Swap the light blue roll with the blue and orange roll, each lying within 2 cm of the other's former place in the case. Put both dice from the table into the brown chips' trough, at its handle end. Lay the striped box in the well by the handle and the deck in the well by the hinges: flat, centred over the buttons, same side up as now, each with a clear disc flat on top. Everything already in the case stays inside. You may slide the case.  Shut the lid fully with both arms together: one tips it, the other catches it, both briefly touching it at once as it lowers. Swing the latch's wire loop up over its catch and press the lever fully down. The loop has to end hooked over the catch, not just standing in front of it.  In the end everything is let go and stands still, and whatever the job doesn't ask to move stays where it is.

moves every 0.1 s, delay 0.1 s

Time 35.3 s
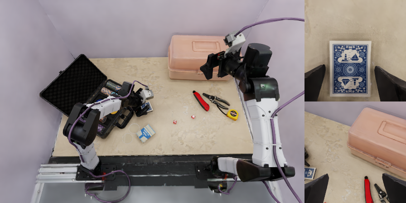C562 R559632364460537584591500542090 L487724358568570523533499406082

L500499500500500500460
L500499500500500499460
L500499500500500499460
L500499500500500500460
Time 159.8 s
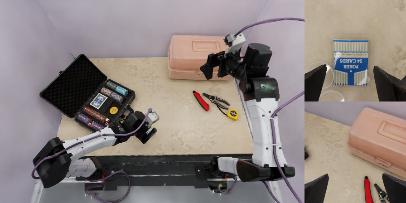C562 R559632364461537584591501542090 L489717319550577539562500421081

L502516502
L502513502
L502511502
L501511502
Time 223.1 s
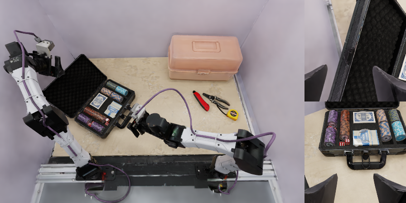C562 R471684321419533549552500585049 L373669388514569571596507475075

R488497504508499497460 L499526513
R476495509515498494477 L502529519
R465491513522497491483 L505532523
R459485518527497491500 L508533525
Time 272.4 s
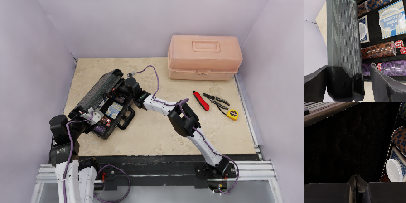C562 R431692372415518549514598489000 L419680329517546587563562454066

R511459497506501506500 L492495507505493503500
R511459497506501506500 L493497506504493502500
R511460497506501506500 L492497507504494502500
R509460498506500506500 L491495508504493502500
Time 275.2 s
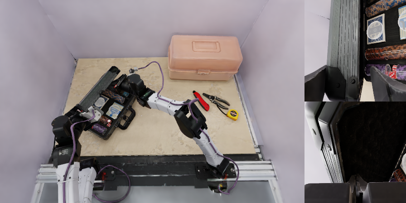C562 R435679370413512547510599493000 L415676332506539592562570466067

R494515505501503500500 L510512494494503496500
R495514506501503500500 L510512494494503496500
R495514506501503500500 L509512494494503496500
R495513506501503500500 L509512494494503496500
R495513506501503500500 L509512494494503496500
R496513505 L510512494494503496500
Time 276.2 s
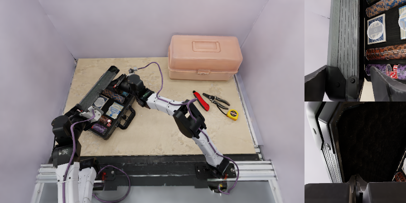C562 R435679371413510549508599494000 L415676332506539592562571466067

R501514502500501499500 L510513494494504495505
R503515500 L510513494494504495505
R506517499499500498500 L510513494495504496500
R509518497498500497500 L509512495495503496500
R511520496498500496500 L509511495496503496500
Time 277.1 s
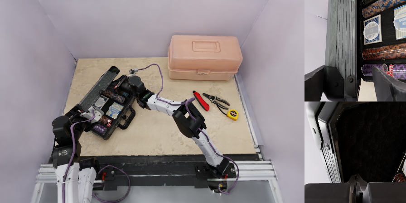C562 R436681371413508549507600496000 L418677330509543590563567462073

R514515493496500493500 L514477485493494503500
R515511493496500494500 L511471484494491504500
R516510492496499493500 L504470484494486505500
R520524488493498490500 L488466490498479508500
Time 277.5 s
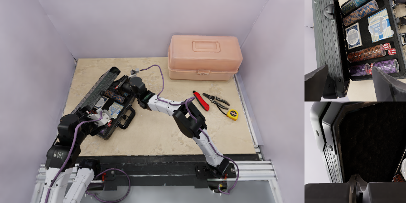C562 R437676371414503552503600499000 L432673323521554581558560445073

R522544485490497485500 L479459496502475509500
R525562482487496481500 L472457503505475507500
R520572485485496479500 L470463508508477505500
R516580489484496478500 L471471512511480504500
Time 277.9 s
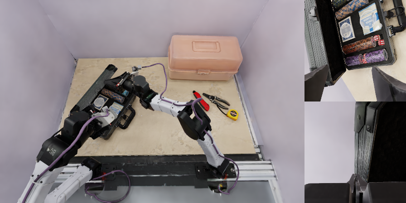C562 R440667368415496552498600504000 L433666319513562577559558444073

R512581492484496478500 L475477513512483504500
R511582492484496478500 L478477514513485504500
R511582491484496478500 L480476516513486504500
R511582492484496478500 L481475517514487503500
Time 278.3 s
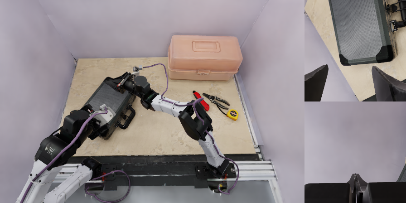C562 R441668368415497552498600503000 L431667318508564577561558446073

R510578492484496479500 L484475516514489503500
R514572489484496479500 L486468515511489501500
R518569485485497480500 L489470514510492501500
R521564482485498481500 L492476511508494500500
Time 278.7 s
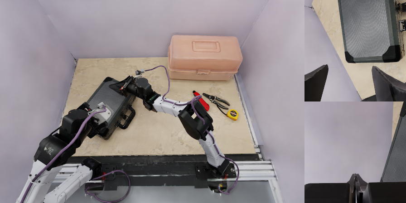C562 R445682368414510550509600496000 L429661320503559581564561453073

R522556483487498483500 L493490508505495501500
R522550484489499485500 L495494506504496502500
R520549485490499486500 L495494506504497502500
R519552486490499486500 L495494506504497502500
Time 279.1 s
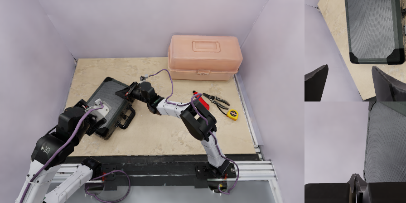C562 R451692364415520549518598491000 L428660320501558581565562455073

R515551487490499487500 L497495506504497501500
R514548487491499489500 L498496505503498501500
R513544488492499490500 L498498503
R512543489492499490500 L500500502
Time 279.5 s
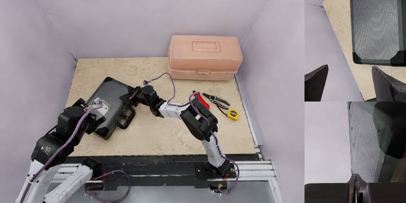C562 R454700362417526548523596488000 L427658321499556583565563459073

R510540490492499490500
R509539491492499491500 L500502500
R508539491492499491500 L500502499
R508540491491499491500 L500502499
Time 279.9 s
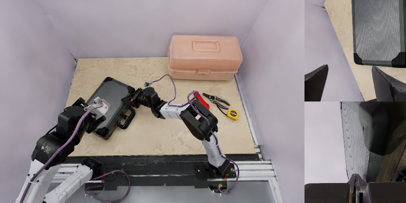C562 R456702361417527548525596488000 L427658322498555583565564459073

R510540490491499491500 L500502499
R512541488491499491500 L500502499
R515541486491500491500 L500502499
R516537486491500491500 L501502499
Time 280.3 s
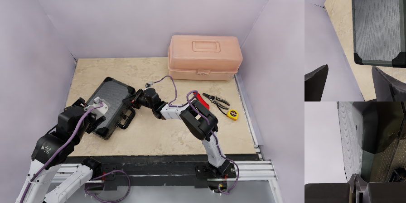C562 R457704361417526548524596489000 L427658322498555583565564459073

R519537484490500490500 L501502499
R522537483490500489500 L501502499
R528533479490499489500 L501502499
R532528477490499490500 L501502499
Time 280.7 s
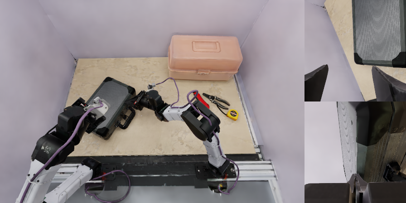C562 R462706358417529549526596487000 L427658322498555583565564459073

R526521477498496488500 L501502499
R518516479507494486500 L501502499
R510518480513491483500
R509525478515490480500
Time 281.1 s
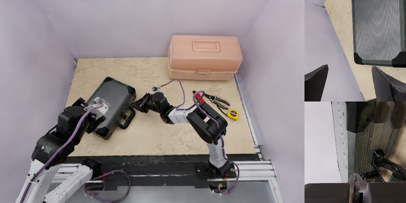C562 R468705354418529549531595496000 L427658322498555583565564459073

R509529477515490478500
R509530476516490478500
R508529474517489477500
R508530475517490477500
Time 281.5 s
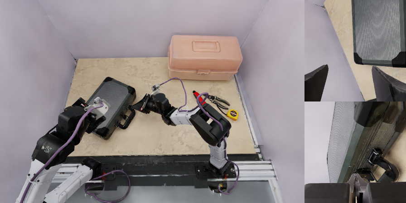C562 R470705351417529547542589520000 L427658322498555583565564459073

R509530476517490477500
R510531476517491477500
R511531476517491476500
R510531476518491476500
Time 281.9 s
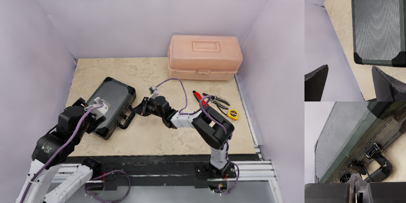C562 R471706346416529546550575543000 L427658322498556583565564459073

R509531477518491476500
R509533478518491476500
R509534480518492476500
R508534481518492476500
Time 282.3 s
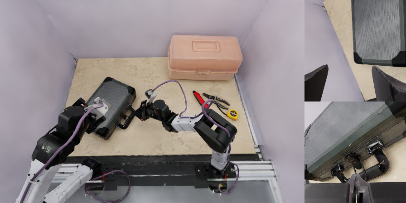C562 R471707342416530546554555563000 L427658322498556583565564459073

R507533482518492476500
R505531483519492477500
R504531484519492477500
R504532484519492477500
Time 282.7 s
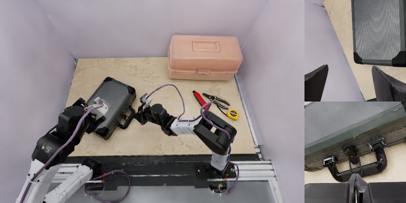C562 R470709339416531546554531578000 L427658322498556583565564459073

R503533484519492476500
R503535484519492476500
R505539487512495479500
R507542491505497482500
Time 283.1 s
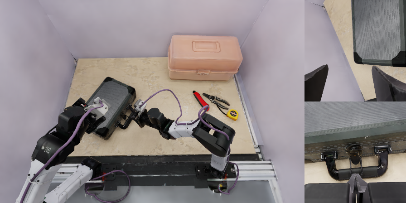C562 R467709336416529546549506587000 L427658322498556583565564459073

R508546494498500484500
R509549494495501485500
R508551493493501485500
R506550493492501486500
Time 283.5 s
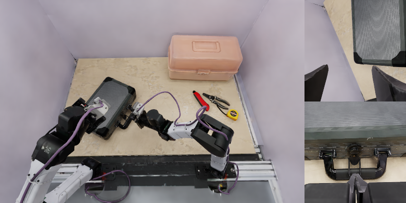C562 R468711336417530547549500587000 L427658322498556583565564459073

R506547493492501487500
R505543493493501487500
R505538493493500488500
R505535493494500489500
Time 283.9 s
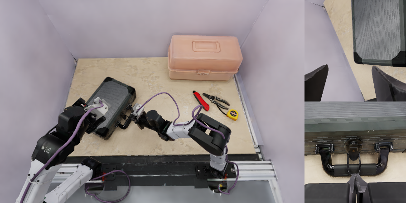C562 R468714336418533546549500587000 L427658322498556583565564459073

R505535493493500489500
R504534493493500489500
R505532493493501490500
R505526492494500491500
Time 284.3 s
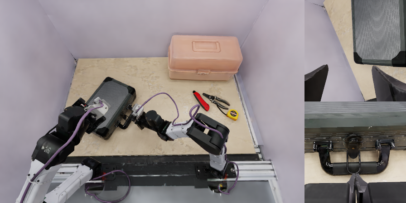C562 R468718336419537546549500587000 L427658322498556583565564459073

R505517493496500494500
R504510496497500496500
R503506498498501498500
R502504499
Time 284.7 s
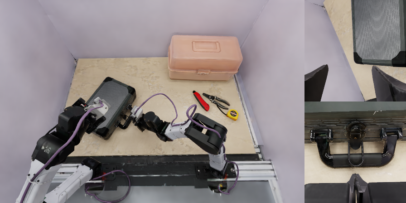C562 R469722335421542544549500587000 L427658322498556583565564459073

hold
hold
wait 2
R496503503500498500500
R493507506499496500500
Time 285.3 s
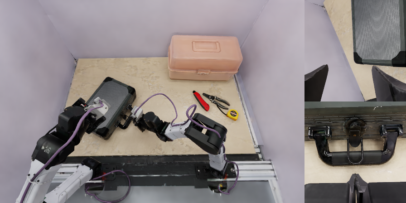C562 R469723335422543545549500587000 L427658322498556583565564459073

R491508507499496500500
R492505506500497500500
R495501505
R497497505
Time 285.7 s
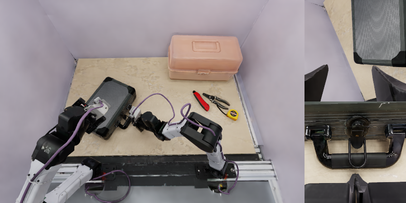C562 R467726335421544543548500588000 L427658322498556583565564459073

R497494504
R497491504501498502500
R497489504502498502500
R497486504502498503500
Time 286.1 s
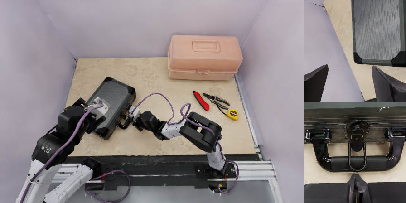C562 R466725336421544543548500588000 L427658322498556583565564459073

R497483504502498504500
R496479505503498504500
R495475506504498506500
R493471507505499508500
R493467507506499510500
R491463508507499512500
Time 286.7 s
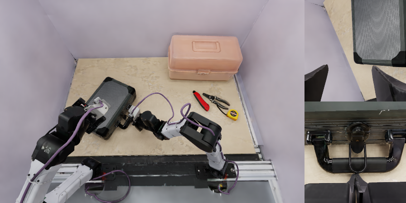C562 R465724336420543543548500588000 L427658322498556583565564459073

R490460508508499514500
R488456510510499516500
R486453510511499518500
R485451511511499520500
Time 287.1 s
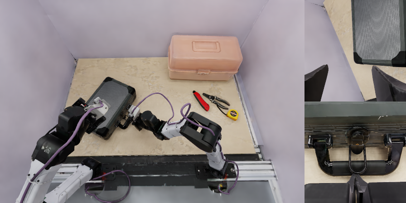C562 R463721337418537544548500588000 L427658322498556583565564459073

R487458509510498518500
R489466508509499516500
R489472507507498514500
R489478507506499513500
